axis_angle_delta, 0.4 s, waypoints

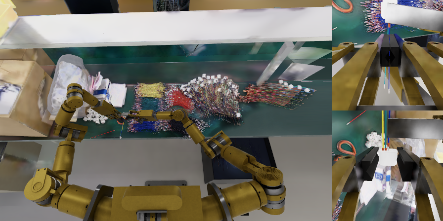R 483 238 191, 19 91 -37, 2 37 93, 28. L 447 254 201, -3 -37 -93, -4 -93 37, 1. Camera -14 -48 1226, 46 2 -89, -1 -100 -2

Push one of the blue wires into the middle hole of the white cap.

right position: -0.1 0.1 0.2; rotation: 0.63 0.65 -0.43 0.3; gripper: 0.0
left position: 0.4 0.0 0.0; rotation: 0.66 -0.66 0.36 0.3; gripper: 0.0
